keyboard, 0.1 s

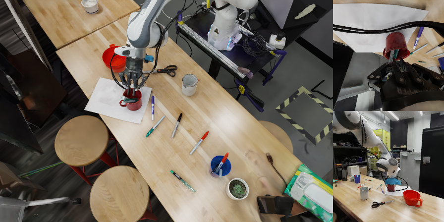R -162 856 533, -17 72 -67, 96 -3 -27, 22. Camera 962, 0 89 46, 100 0 0

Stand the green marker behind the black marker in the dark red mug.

> x1
